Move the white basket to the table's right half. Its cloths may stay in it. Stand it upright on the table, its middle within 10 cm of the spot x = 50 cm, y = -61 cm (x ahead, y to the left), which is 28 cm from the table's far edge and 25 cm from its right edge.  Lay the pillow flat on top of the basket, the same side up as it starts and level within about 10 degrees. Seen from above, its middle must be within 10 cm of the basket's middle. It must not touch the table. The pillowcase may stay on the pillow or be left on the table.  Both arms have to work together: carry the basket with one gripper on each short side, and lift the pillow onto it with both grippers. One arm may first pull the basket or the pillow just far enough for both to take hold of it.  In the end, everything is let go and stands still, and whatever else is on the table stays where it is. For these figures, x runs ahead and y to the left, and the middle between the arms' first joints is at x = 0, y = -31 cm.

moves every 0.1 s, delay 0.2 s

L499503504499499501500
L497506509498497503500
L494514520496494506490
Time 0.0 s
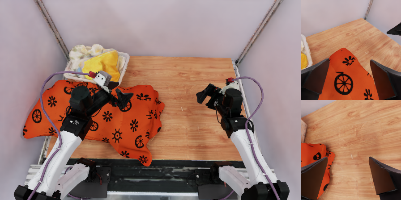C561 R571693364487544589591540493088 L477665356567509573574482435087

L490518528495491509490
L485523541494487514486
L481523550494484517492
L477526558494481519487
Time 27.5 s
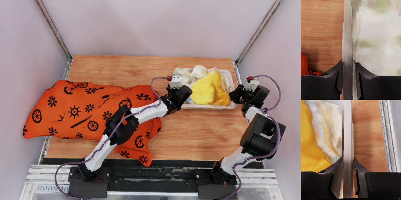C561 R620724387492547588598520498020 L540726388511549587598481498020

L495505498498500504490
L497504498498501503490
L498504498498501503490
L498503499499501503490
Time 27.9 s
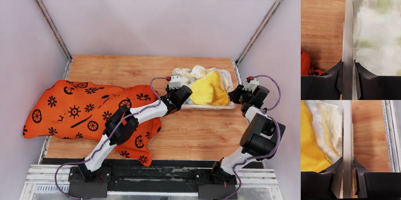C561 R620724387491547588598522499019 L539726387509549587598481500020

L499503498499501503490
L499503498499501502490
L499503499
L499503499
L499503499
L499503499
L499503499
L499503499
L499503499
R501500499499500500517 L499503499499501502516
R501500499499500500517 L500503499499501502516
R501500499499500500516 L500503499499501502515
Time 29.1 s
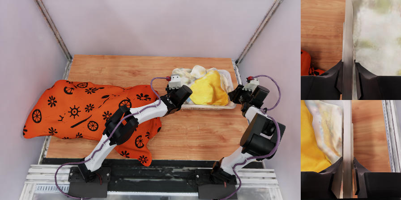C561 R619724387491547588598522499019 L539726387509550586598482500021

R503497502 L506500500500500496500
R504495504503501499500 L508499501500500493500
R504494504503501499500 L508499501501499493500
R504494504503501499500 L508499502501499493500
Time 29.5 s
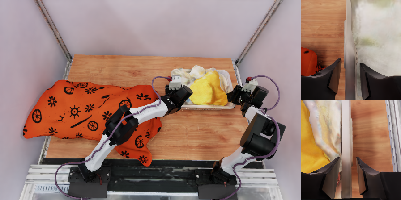C561 R619725386490549586597523499035 L536726386506551586600491499036

R504490504503501499500 L507495501501500493500
R504486503503501499500 L506491501501500493500
R504477502 L506481500501500494500
R505468501 L506471498501500494500
R504458499 L505458497501500494500
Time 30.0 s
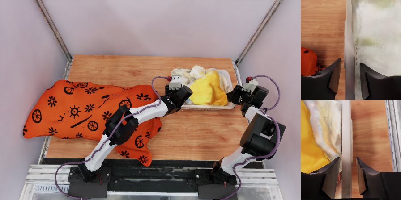C561 R619724386490548587597522499035 L536726386506551586599490499036

R504454496 L503445497501500494500
R501454491499501501507 L500431495503500494506
R498456487498501502507 L499423494504500493506
R491457483498501502517 L494420490505500493516
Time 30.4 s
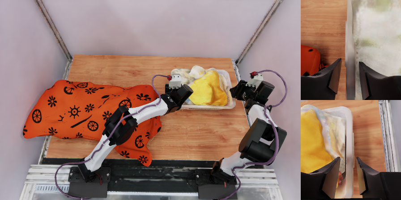C561 R620709387492544589598520499037 L535721385504554584600492500037

R486456481498501502513 L491421488506500494512
R477456478498502502516 L481426484507500495517
R469457477499503503508 L473428482507499497509
R458466475499503503506 L459437482508499498506
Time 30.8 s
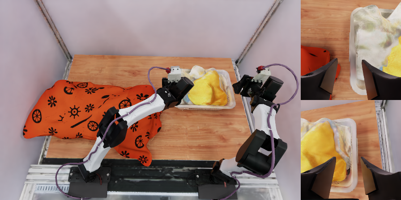C561 R617694382493542590598518499055 L531702382505552585599490500055

R452474475500504504500 L448448482508499499500
R447488474499505504500 L434467484508499501500
R445504473498507504500 L429474490509499500500
R443517473496508505500 L422479497511499498500
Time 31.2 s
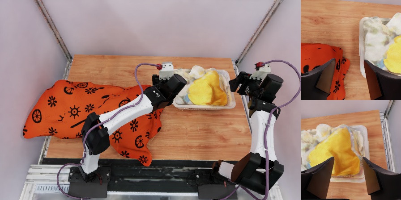C561 R602677376492535593599516503061 L516688373504549587600492499061

R445521475497510504500 L420479501512499497500
R448519477498511503500 L424479500513501496500
R450517478499513502500 L429479499513503496500
R453514479500514501500 L431481499512504496500
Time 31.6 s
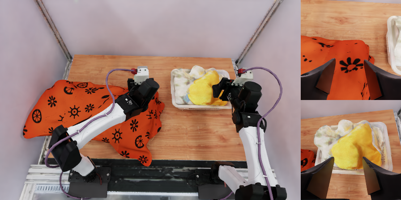C561 R578678366489533594598517505061 L486687369497545589600497505061

R455513480501515501500 L431483499512505497500
R457512481501517501500 L431485499512506498500
R458511483502518500500 L432486498512507499500
R457510484503518500500 L433486498512509500500
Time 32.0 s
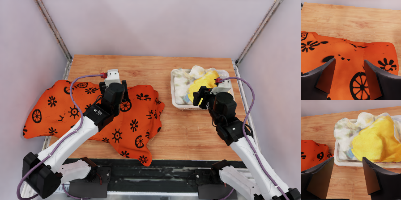C561 R556679357488531594598518506061 L457685366492539592599497510061

R456508485504518499500 L435486499512510501500
R455501486506518500500 L436486499512512502500
R453493486509518502500 L439487500512514503500
R452492485509517502500 L440487501512515504500
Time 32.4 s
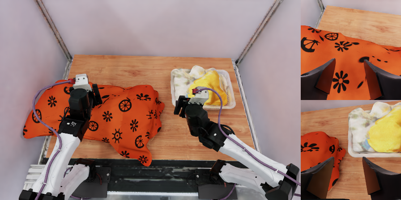C561 R534683349494530595599515502061 L423685361484534593598496518061

R451495483508516501500 L441485502513517505500
R452500484507515500500 L444486505513518505500
R453503485507514499500 L445487507514518506500
R457509489506512497500 L452490511513518507500
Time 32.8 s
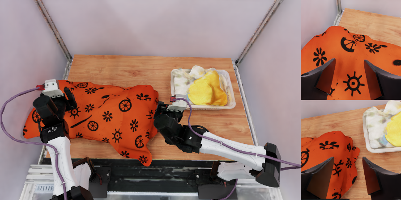C561 R515680343498524597598518497061 L399685356482530593598495521061

R459512492506511496500 L455486512513517508500
R468514496505509495500 L466479513514516510500
R474515499505508495500 L472474514514515512500
R486513501504506494500 L482473514512513512500
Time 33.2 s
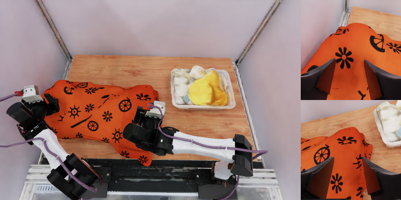C561 R496682339503522598598521492061 L382693356487530594598489517061

R492510502504506495500 L489475512510511511500
R500506502504505494500 L495476510509509510500
R503504502504504494500 L497477509509508509500
R506504501504504494500 L498479508508507508500
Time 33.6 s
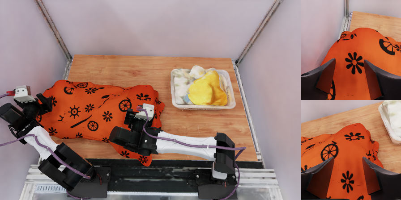C561 R490685339506521598597521490061 L377692357491526596599492511061

R506504501504503494500 L498481507507506508500
R506504501504503494500 L497482507507506507500
R506504501504503494500 L497482507507506507500
R505505500503503494500 L497484506506505506500
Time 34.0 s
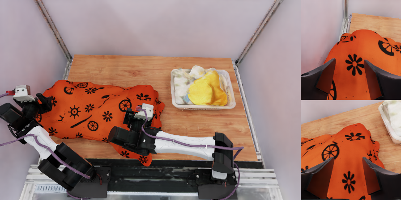C561 R491685339507520598597521489061 L377690358493524597599494509061

R504506500502502494500 L499486504505504505500
R503506500500501495500 L500491503503503504500
R502502500 L500496501
R502498500
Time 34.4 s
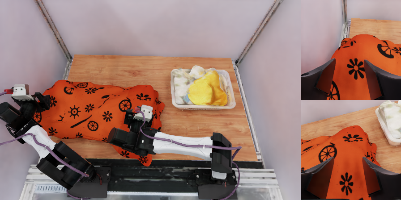C561 R491687340509518598598516488061 L377687359496519598600498505061

R500497500 L499502500
R500497500 L499503499
R499497501 L500503500
R499497501 L500502499
